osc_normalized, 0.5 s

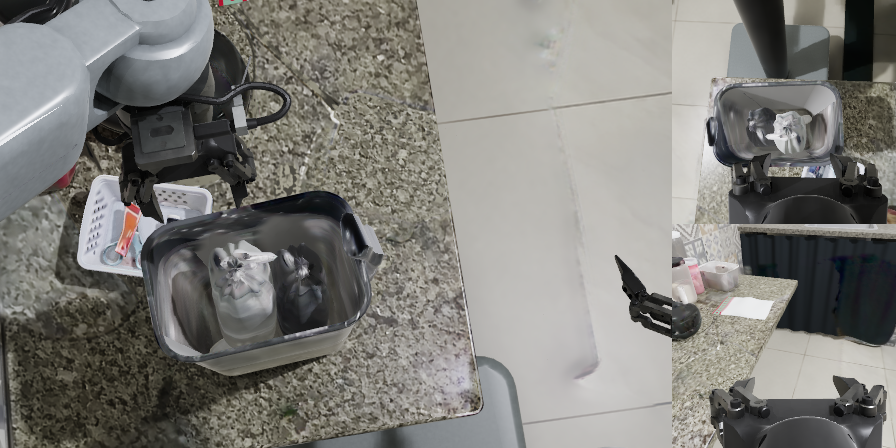R 310 -328 243, 81 22 -54, 27 -96 2, 89. L 371 123 388, -21 -1 -98, -7 100 0, 69. Camera 115 33 1337, 23 -3 -97, -14 -99 0

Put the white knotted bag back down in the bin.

done
